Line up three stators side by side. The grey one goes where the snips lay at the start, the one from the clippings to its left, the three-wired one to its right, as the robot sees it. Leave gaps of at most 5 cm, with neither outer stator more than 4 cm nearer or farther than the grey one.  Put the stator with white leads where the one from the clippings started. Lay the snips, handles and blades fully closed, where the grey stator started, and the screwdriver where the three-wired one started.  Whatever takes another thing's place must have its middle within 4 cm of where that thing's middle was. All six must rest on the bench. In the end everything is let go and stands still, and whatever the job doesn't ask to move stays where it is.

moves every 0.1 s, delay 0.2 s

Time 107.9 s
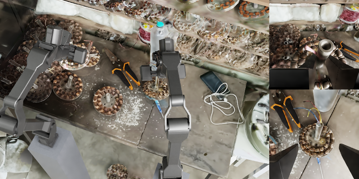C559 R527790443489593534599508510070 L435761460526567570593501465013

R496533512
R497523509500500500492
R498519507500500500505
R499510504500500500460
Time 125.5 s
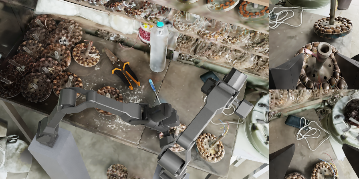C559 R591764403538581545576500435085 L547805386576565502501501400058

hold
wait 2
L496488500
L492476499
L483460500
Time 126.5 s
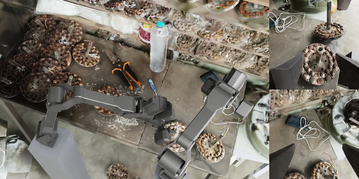C559 R591764403538581545576500435085 L540790386575566502502501400058

L461493553501484506500
L457498554501483507506
L454498551501483507506
L450497547500483507507
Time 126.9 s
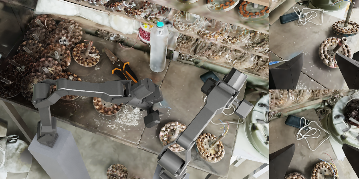C559 R591764403538581545576500435085 L525783404569571517520504402059

L447498546500483507500
R488502503499496500500 L446499544500482507506
R478503506498493500500 L446500543500481508505
R460506509497488501500 L448500545499479509507
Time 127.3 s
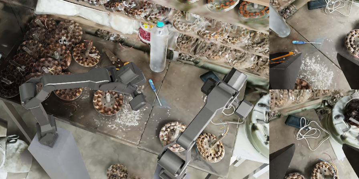C559 R591765403538581545577500436085 L505781423556577532542507409065

R449508509497484501500 L450500547499479509505
R440510505496481501500 L452500550499478509507
R438511502496480501500 L454500551499477510505
R437511500495478501500 L457501554498477510507
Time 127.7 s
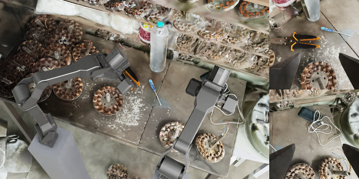C559 R574767406528583548587499451085 L485781441535582544564513425072

R437511501495477500500 L458501555498477509500
R438510503495476499500 L459504555497478509506
R438509505495476499500 L459505555497479509500
R438507510495476499500 L459507549497481509506
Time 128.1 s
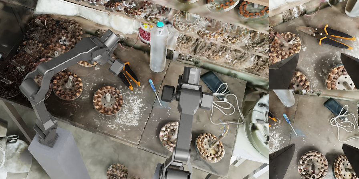C559 R549771407512586549598497481085 L467781463509587549582521448078

R439506514495477499500 L459507543497482508500
R439505517496479498500 L469506530498487505505
R440506519497481498500 L476504521498491504500
R440508518497483498500 L488502510499495502500
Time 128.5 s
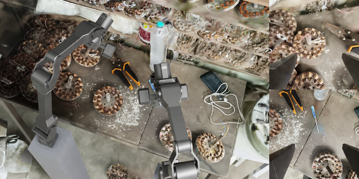C559 R524774411498589545599495514085 L451784481486588545590530469083

R440509517497484498500 L496500503
R438511512498484498500
R439513508498484497500
R444513503498486497500
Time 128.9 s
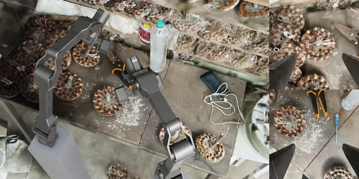C559 R500778418490592539592494538085 L447785485481589542591531474084

R449512500498488498500
R463510499499492499500
R473509498500494499500
R487504500
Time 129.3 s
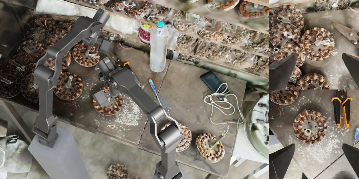C559 R478783419486593534583492555085 L447785485481589542591531474084

R496501500
hold
hold
hold
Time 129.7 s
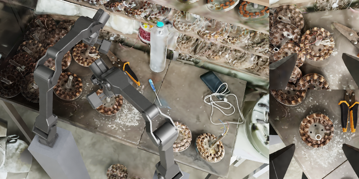C559 R473785419486593534581492558085 L447785485481589542591531474084

hold
R499510504499500500491 L499510506500501500491
R497520508499500500491 L498518512500501501491
R496534512499500500477 L496530518500500501476
R495542514499500500486 L494538521500500501487
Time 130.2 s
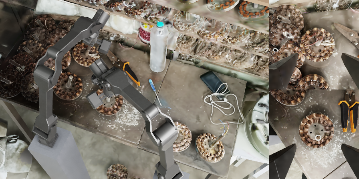C559 R473787420486593534581492558076 L446787486482588543591531474075

R495539513500500500480 L493536519500500501480
R495532511 L494530515
R496523508500500500491 L496521511500500500492
R496518506 L497518509
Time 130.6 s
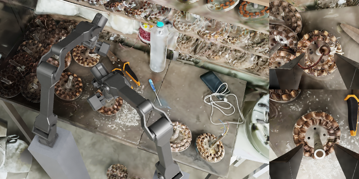C559 R471801424486593533582492557047 L444801494480588543591533474046

R498510503500499500460 L498509505500500500460
R499503501500499500460 L499503502500501500460
R500501500500500500472 L500500500500501500470
R500500500500500500488 L500500500500500501487
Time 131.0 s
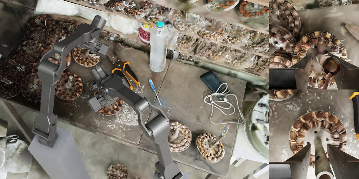C559 R470808426486593533581492558021 L442806496480588543591533474022

R500500500500500500488 L500500500500500501488
R499500500500500500488 L500500500500500500488
R500499500 L500499499
R500497501 L500497499
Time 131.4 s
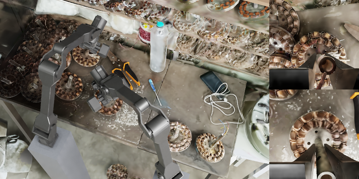C559 R470808426485593533581492558013 L443807496480588543591533473013

R500492500 L501491498
R499486500 L502486497
R500478500 L503477495
R499469502 L504469495
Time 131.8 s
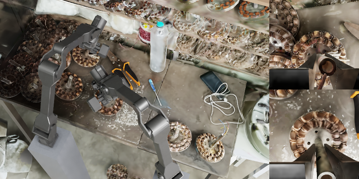C559 R471808426487594531581492558013 L443807495480589541591533473013

R499468502502500502490 L504469496
R499473501 L501474496
R499483501 L500484498
R499491501 L501491501
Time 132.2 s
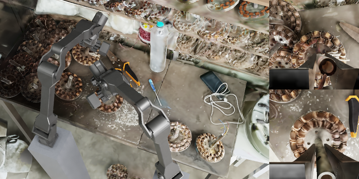C559 R471799426487595530581493558013 L444798492480590540590532472013

R499493502 L501494502
R499494502 L501494502
R499493502 L500494502
R499493502 L500493503
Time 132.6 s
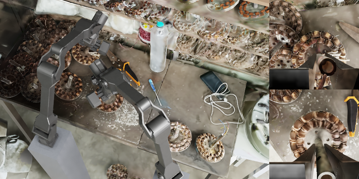C559 R471798425487595530581493558013 L444797492480590540590532472013

R499495501 L500496501
R499498501 L500497501
L500498501
hold
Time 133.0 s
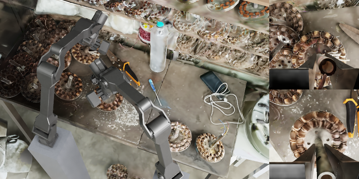C559 R471797426486594531581493558013 L444796492480589541591532473013

hold
hold
R509497496
R517494492501501500490
R530493483500502500490
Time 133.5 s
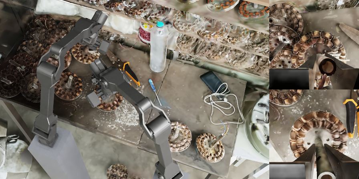C559 R471796426486594531581493558013 L444795493480589541591532473013

R538493477500503500490
R545495470500503500490
R550498465500504499490
R549504461500503499490
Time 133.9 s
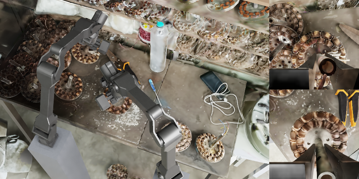C559 R483793418487594532583493555013 L444795493480589541591532473013

R546508461500504499490
R537514466499503500490
R530517471500502500490
R518524481
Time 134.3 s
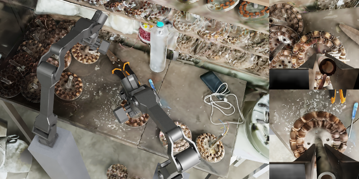C559 R502793403489594534586492551013 L444795493480589541591532473013

R509528490500501500490
R503526497
R501521499
R500518500
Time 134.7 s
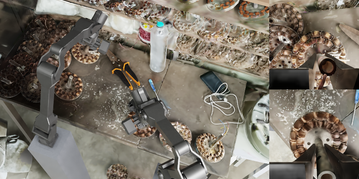C559 R509802396489593534586492550013 L444795493480589541591532473013

R500517500
R500511500499500500540
R500505500499500500540
R501504499499500499540
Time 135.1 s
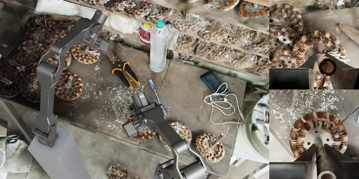C559 R509808397489593535587492549015 L444795493480589541591532473013

R501506497498500499519
R501506496
R501505497
R501494497
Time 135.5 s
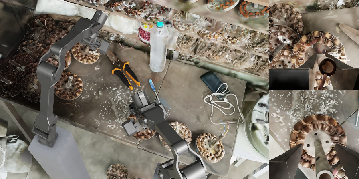C559 R508807398488592536587492549059 L444795493480589541591532473013

R500482497
R499465495 L508500493500502500490
R499453492 L514498486500504500490
R507454492500503500500 L524497474500508500490
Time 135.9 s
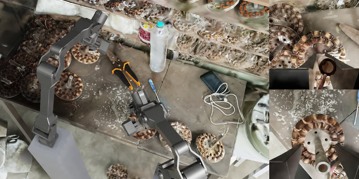C559 R509803397489593535587492549059 L444795492480589541590533473013

R514461493500505500500 L531497466500510500490
R528475501500512500500 L534497457500513500490
R539486508500518500500 L537498450499515500490
R551495510500524500500 L533499445499515500490
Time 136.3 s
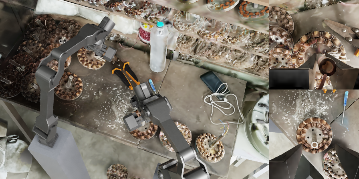C559 R512786394490593536589492544059 L454794481485589544587533463013

R557498510500527500500 L530500443500516500490
R554500505499526500500 L524502441500516500490
R548500501499522500500 L520502440500516500490
R535501498500516500500 L514504441500516500490
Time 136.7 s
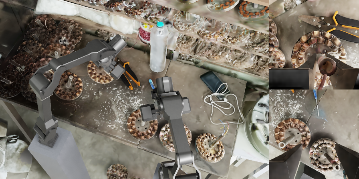C559 R532783398502593537599492513059 L467793459495589545577532444013

R526501498500512500500 L510506442500517500490
R512501498500506500500 L505510449499515500490
R505501499 L503511457499513500490
R500500500 L501518474500507500490
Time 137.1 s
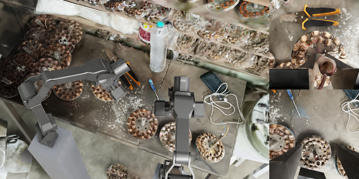C559 R545783397510593535599492491059 L473794436507589546562532428013

L500525486500504500490
L500526495
L500522498
L500518500
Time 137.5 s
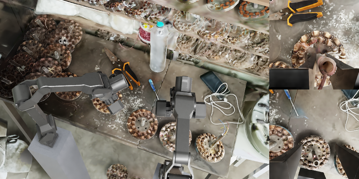C559 R546783397511593535599492490059 L473801427511589545555532423013

L500517500
L500511500500500501540
L500505500500500501540
L499504499500500501540
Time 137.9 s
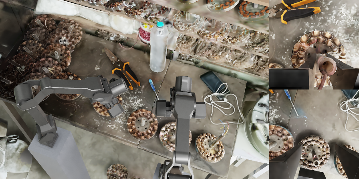C559 R546783397511593535599492490059 L473807427512588545555532423015

L498506498499500502519
L498506498
L498505498
L498504498
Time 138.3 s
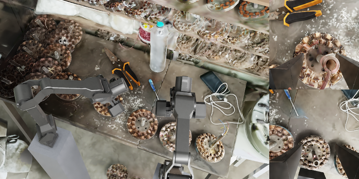C559 R546783397511593535599492490059 L474806427513587547555533424059

L498503499
hold
hold
hold
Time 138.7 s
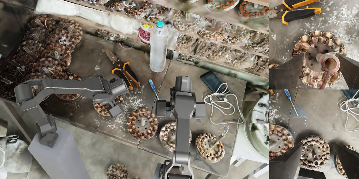C559 R546783397511593535599492490059 L473807427512588546555533423059

hold
L502491497
L504483494499500499500
L505470488
L504462485498500499500
L501460483
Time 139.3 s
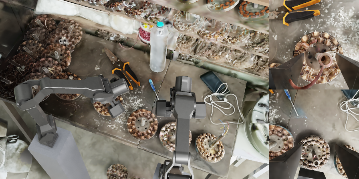C559 R546783397511593535599492490059 L474803425512588545555532423059

L499463484498500499500
L498471488
L497478492
L498490496
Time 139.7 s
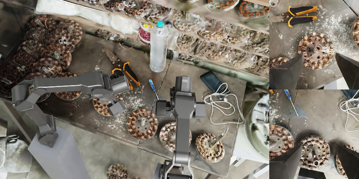C559 R546783397511593535599492490059 L475788419513589543555530422059

L499496498
hold
hold
hold
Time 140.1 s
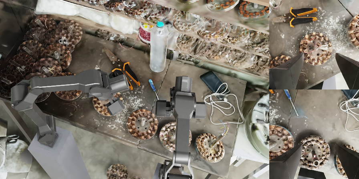C559 R546783397511593535599492490059 L474784417513589543555529422059

hold
hold
hold
hold
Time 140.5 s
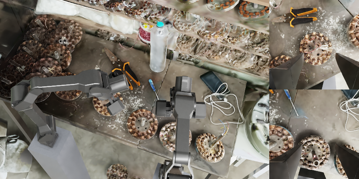C559 R546783397511593535599492490059 L474784417513589543555530422059

hold
hold
hold
hold
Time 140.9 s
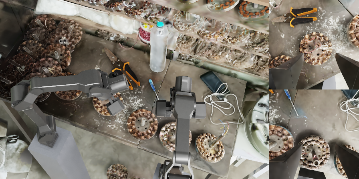C559 R546783397511593535599492490059 L474784417513589543555530422059

hold
hold
hold
hold
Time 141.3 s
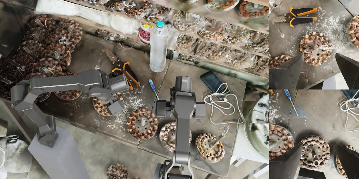C559 R546783397511593535599492490059 L474784417513589543555530422059

done
